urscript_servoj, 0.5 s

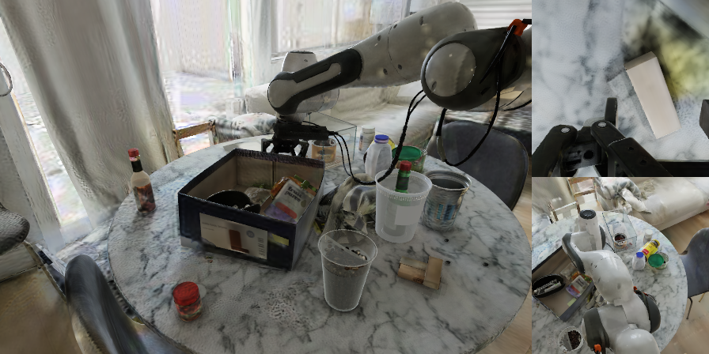R joints -12 69 11 -47 -4 124 20, 823 -69 40, 13 10 -99, 44 89 15, 65. Camera 120 519 491, 71 -53 -46, -62 -79 -3
servoj([-0.2052, 1.1988, 0.1956, -0.8242, -0.0784, 2.1569, 0.3513])
rq_move(68)

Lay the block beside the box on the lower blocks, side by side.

servoj([-0.1936, 1.2559, 0.1899, -0.7647, -0.0771, 2.1566, 0.3512])
rq_move(70)
